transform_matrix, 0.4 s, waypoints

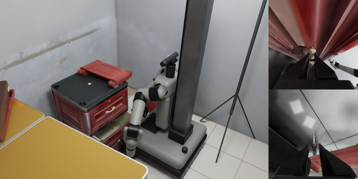R 273 -152 73, -16 -1 -99, 79 -61 -12, 29. L 220 247 132, 80 -60 1, -1 0 100, 14. Camera -600 1236 1483, 48 -67 -56, -82 -58 0
right matrix: 0.598 0.786 -0.160 0.273 0.795 -0.607 -0.011 -0.152 -0.106 -0.120 -0.987 0.073; gripper: 0.029
left matrix: 0.598 -0.009 0.802 0.220 0.802 0.000 -0.598 0.247 0.005 1.000 0.008 0.132; gripper: 0.014

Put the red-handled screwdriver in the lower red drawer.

right matrix: 0.583 0.799 -0.149 0.273 0.806 -0.592 -0.019 -0.147 -0.103 -0.109 -0.989 0.068; gripper: 0.030
left matrix: 0.600 -0.005 0.800 0.220 0.800 0.006 -0.600 0.247 -0.002 1.000 0.008 0.132; gripper: 0.000
